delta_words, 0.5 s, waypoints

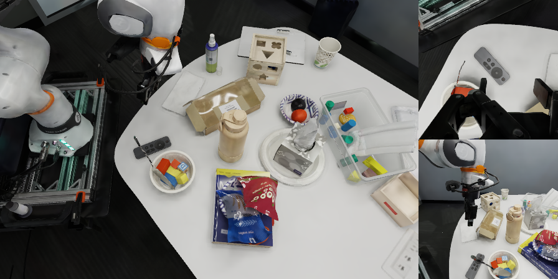R -185 662 504, -30 95 -9, 31 19 93, 66. Camera 918, 0 88 47, 100 0 0

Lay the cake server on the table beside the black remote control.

R left 5 down 62 near 84 tipnear 1 cw 15 tipleft 3 close 15
